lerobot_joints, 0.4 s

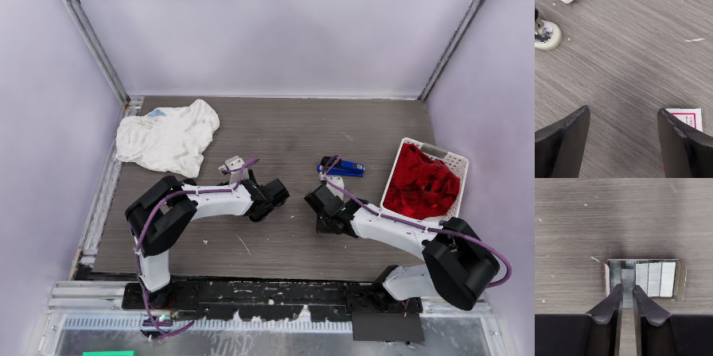R joints 43 77 36 -27 21 40, 209 -159 33, 50 -1 -86, -2 -100 0, 11. L joints -54 107 63 -38 -60 -81, 302 113 58, 73 46 -50, 53 -85 -1, 61. Camera -166 -1 948, 50 2 -86, 1 -100 -1
{"right_j1.pos": 43.2, "right_j2.pos": 76.8, "right_j3.pos": 36.1, "right_j4.pos": -27.0, "right_j5.pos": 21.2, "right_j6.pos": 40.4, "right_grip.pos": 13, "left_j1.pos": -53.9, "left_j2.pos": 107.1, "left_j3.pos": 62.5, "left_j4.pos": -37.7, "left_j5.pos": -60.4, "left_j6.pos": -80.6, "left_grip.pos": 68}

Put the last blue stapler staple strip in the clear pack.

{"right_j1.pos": 43.2, "right_j2.pos": 77.9, "right_j3.pos": 36.1, "right_j4.pos": -25.9, "right_j5.pos": 21.3, "right_j6.pos": 40.3, "right_grip.pos": 8, "left_j1.pos": -53.9, "left_j2.pos": 107.1, "left_j3.pos": 62.5, "left_j4.pos": -37.7, "left_j5.pos": -60.4, "left_j6.pos": -80.6, "left_grip.pos": 69}
